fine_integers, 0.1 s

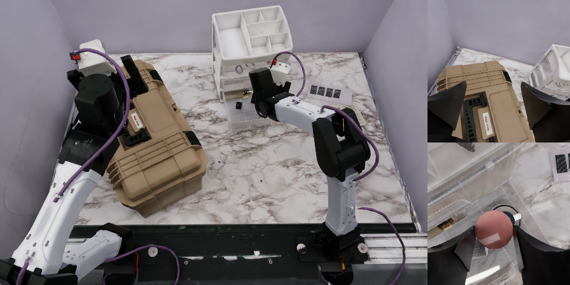R 506 -167 68, 77 -30 -57, -36 -93 0, 56. L 343 264 384, 98 16 -8, 17 -97 18, 87. Camera -165 41 952, 49 -1 -87, -2 -100 0
50614,-16691,6814,25950,-4738,13625,5619,34338,26397,38430,22635,3923,21129,8700

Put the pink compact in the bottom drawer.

50844,-17798,6458,25312,-5205,13770,1546,34339,26415,38440,22633,3929,21139,8700
